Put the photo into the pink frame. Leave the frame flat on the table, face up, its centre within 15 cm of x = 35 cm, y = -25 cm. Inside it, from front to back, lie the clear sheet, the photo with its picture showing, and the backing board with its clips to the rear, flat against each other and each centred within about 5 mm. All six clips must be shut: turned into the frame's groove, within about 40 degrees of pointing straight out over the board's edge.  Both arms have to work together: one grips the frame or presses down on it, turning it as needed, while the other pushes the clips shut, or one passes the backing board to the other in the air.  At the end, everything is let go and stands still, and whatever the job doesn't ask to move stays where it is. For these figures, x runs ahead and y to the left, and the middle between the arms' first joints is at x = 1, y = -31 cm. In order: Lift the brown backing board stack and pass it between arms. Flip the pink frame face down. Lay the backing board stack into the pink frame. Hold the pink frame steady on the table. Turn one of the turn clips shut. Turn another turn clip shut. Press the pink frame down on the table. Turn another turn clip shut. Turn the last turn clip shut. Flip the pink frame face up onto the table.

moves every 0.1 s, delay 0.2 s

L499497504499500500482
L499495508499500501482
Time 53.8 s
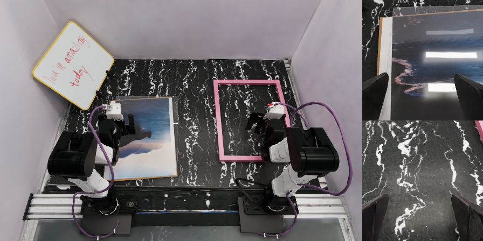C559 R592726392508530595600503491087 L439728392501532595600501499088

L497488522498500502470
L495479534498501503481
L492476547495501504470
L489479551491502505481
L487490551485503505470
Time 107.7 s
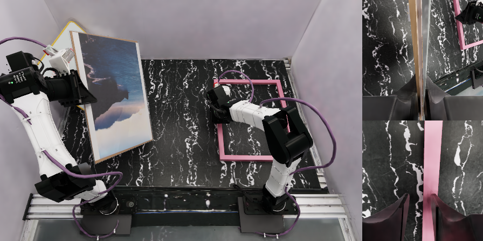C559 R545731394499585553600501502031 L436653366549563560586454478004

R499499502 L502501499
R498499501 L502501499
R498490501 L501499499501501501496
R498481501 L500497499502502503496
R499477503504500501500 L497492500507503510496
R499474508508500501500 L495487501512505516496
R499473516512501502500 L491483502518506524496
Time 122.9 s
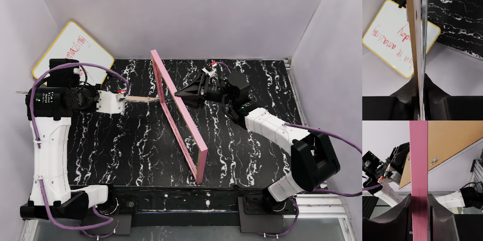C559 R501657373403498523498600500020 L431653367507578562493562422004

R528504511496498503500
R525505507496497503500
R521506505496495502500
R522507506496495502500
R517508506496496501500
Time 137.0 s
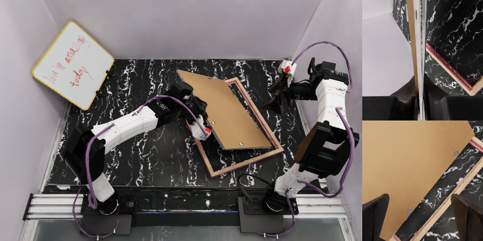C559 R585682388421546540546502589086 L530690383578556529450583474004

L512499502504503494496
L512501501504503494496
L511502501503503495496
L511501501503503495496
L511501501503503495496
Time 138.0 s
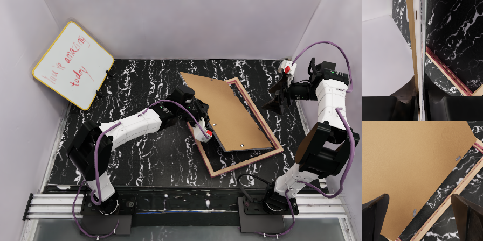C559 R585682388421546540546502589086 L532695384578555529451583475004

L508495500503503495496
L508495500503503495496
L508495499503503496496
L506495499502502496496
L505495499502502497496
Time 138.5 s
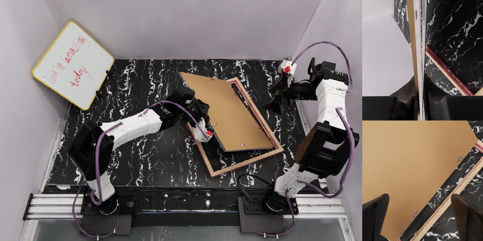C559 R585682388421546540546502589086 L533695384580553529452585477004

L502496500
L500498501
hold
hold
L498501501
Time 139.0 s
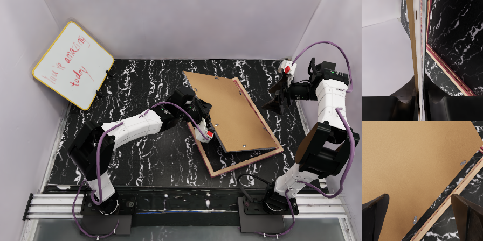C559 R585682388421546540546502589086 L534693384582550528455587479004

L498501501
hold
L498501501
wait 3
L500504502499501500496
L501507505
L503511505498502499496
L505514505
L506512506
L506508505
L506503503
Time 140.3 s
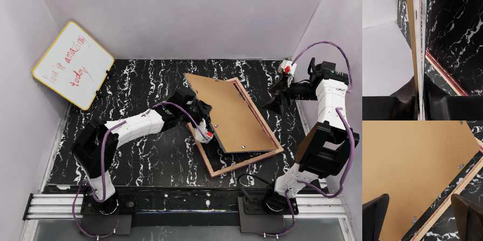C559 R585682388421546540546502589086 L535698385582552526453585478004

L505502502
L505503502
L504504502
L504505503
L503506503
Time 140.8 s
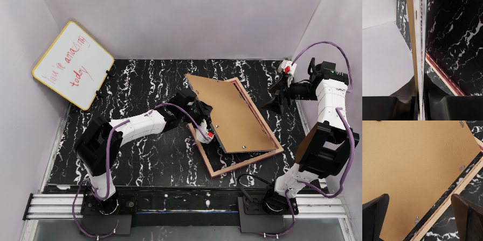C559 R585682388421546540546502589086 L536700385582551526454586479004

L503504503
L503503503
L503501502
L503500501
L502499501
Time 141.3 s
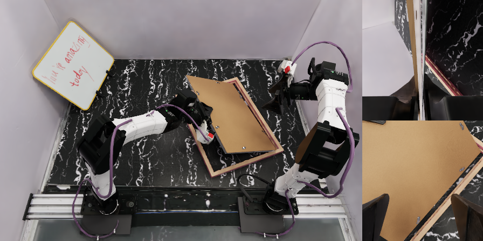C559 R585682388421546540546502589086 L537702386582551526454586478004

L502499501
L502499501
hold
hold
hold
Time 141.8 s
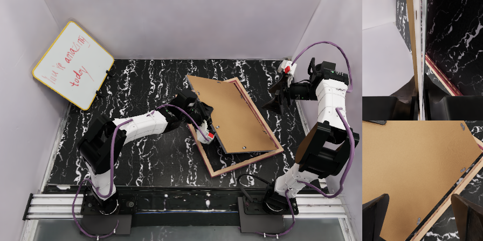C559 R585682388421546540546502589086 L537702386583550526454587479004

hold
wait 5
L498501503
L497500505501499501496
L496501508
L496500509
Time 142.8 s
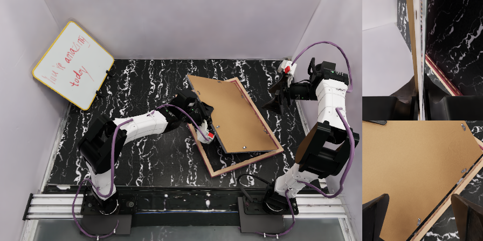C559 R585682388421546540546502589086 L537702387583549526455587479004

L497499509
L499498508
L500499507
L500499506
L502501505
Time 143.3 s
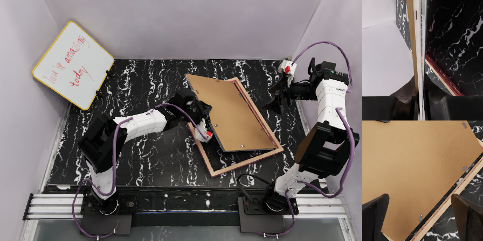C559 R585682388421546540546502589086 L536703388583549526455587480004

L503504504501499501496
L506506504
L508506504502498501496
L506505504502498502496
L507504504501498502496
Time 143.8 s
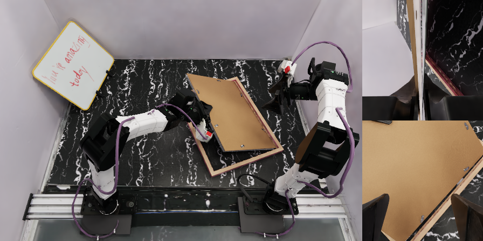C559 R585682388421546540546502589086 L537704389584548526455587481004

L508504503501497503496
L508503503501497503496
L509502503500497503496
L509500503499497502496
L508500502499498502496
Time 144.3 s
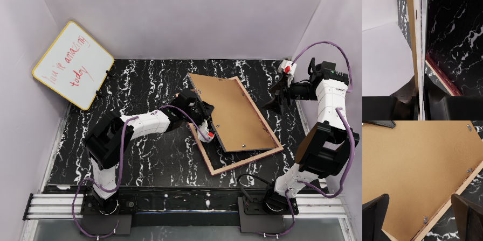C559 R585682388421546540546502589086 L539706390584548527455588483004

L506499501499498502496
L504499500499498502496
L504499500499498502496
L504499500499498502496
L504499500499498502496
L503499500499498502496
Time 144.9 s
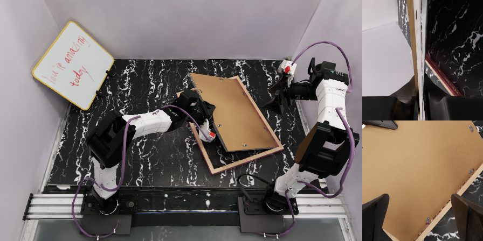C559 R585682388421546540546502589086 L540706391583548527455588484004

hold
hold
hold
L498501500
L498501500
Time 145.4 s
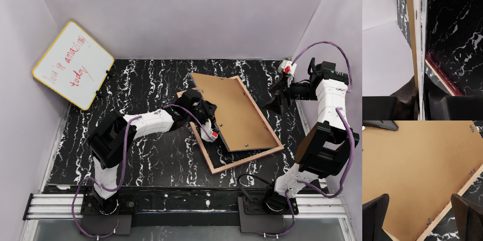C559 R585682388421546540546502589086 L541705391582549528454587483004

L498501500
L498502500
L498501500
L498501500
L498501500
R501502502498501498483 L498507499500499498496
R503505503496502497483 L497512498502500497496
R507514508489507492470 L495517497503500495496
R511522513483510487482 L494520497504500493496
R515535520477516482470 L493521497504500492496
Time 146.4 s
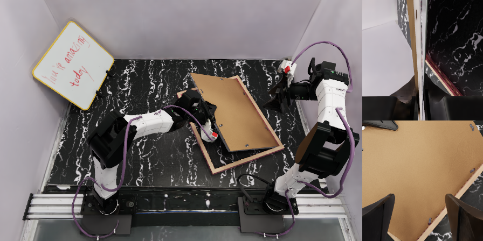C559 R585682387422548540547504588065 L541706390583547529456588484004

R520544526474520478481 L493521498503501492496
R525554529474526476469 L493522498503501492496
R529558532476530474481 L493522497503502491496
R530562533479533473470 L492523497504502491496
R530566534482535473482 L492523497504502491496
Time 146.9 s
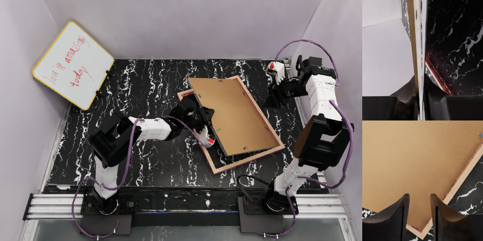C559 R588697392442574533565517574018 L539712389587539532464592487004

R528568531484535474490 L494517497503502494496
R526567527486533476500 L495511497502502496496
R522552522491527480500 L496507497
R518538518495521484500 L496506497
R514521513499514489500 L496506497
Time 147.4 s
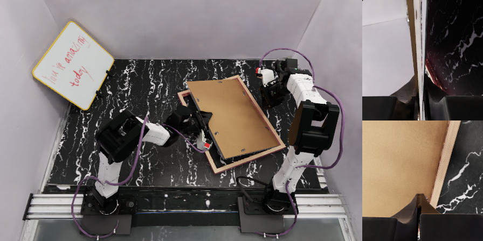C559 R594720400475593527589510545000 L538716389589532533470595489004

R510512511501509492500 L496506497
R506509508501506495500 L497505498
R504509506500504496500 L498504498
R503509505500503496500 L500502498
R502508505500502497500 L500502498
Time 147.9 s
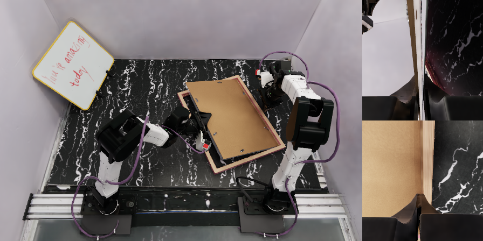C559 R597723402485595529593505535000 L537717389590530533472595490004

R502508504500501497500 L501502498
R501506502 L501502498
R501503501 L501501498
L501501498
L501501499
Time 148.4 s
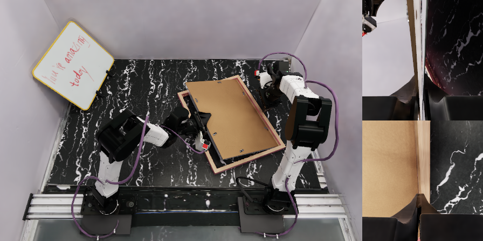C559 R598726403488595529594502534000 L537718389590530532472595490004

L500501499
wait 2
R500505501
R501510502 L500502500
R502516503500498500500
R502519503
R502520503
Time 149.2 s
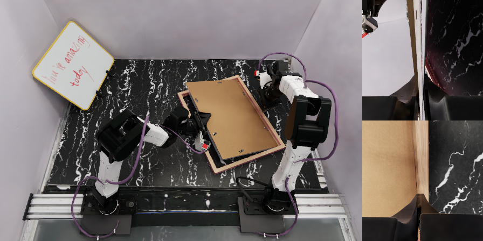C559 R598728404488595529594501534000 L537718389590530532472595490004

R502519503
R502512503 L500501500499500501540
R502508503 L500501500499500501540
R502507503 L500501500499500501540
R502508503 L499501501499499501540
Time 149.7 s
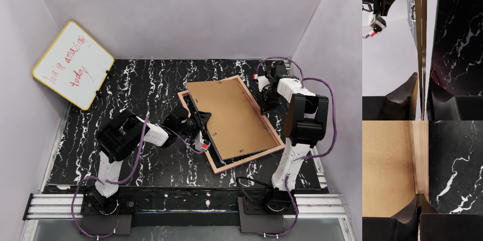C559 R598732404488595527594502534000 L537718389590530531471595490041

R502508503 L499501502499499501540
R502507503 L499501502499498501528
R502507503 L499500502500498501506
R502508503 L499500502
R502508503 L499499503
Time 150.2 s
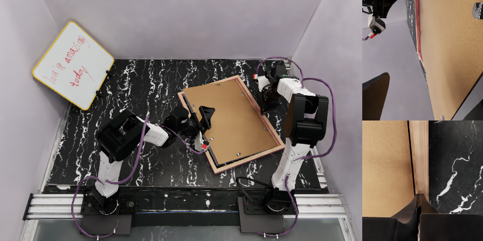C559 R598732404488595527594502534000 L537718388590531530471595490086

R502507503 L499498503
R502508503 L500498502
R502508503 L504501503499498504500
R502507503 L508504504497498509500
R502507503 L511508504496498513500
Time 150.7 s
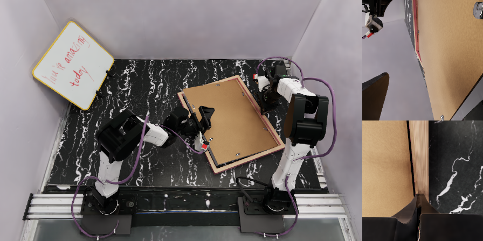C559 R598732404488595527594502534000 L536719389589533532469595489086

R502508503 L511512502495498516500
R502508502 L508516500494498517500
R501508501 L506520499493498519500
R501508501 L504521497492499519500
R501508500 L503523496492500520500
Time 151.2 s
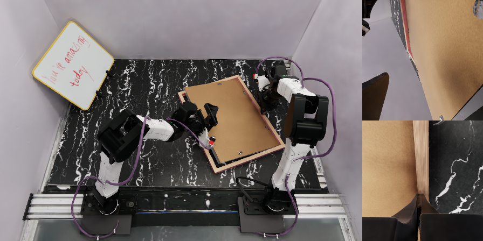C559 R598732405488595528594501534000 L540720392581548533455588483086

R501508500 L501526494491500520500
R501508500 L500526493491501521500
R501508499 L498525492491501521500
R501508499 L498522492491501520500
R501508499 L497521491491501520500
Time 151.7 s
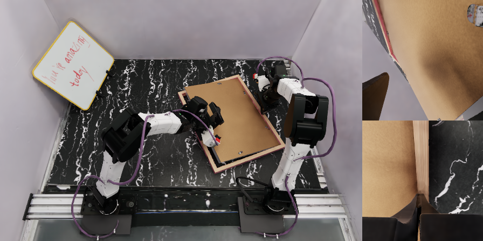C559 R598732405489595529594501534000 L541724393568567529437574476086

R501508499 L496521490491501520500
R501508499 L494518489491501520500
R501508499 L492516489491501520500
R501508499 L491513488490502520500
R501508499 L489513487490502521500
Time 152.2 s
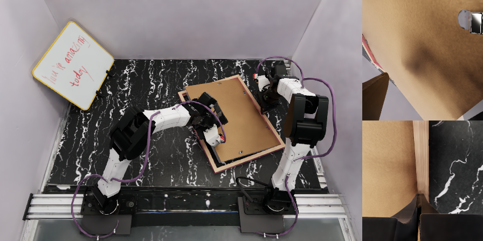C559 R598732405489595529594501534000 L540727393553582524424558471086

R501508499 L486514486489501521500
R501508499 L484515485489501522500
R501508499 L482517484490501520500
R501508499 L481519483490501519500
R501508499 L479519482491501517500
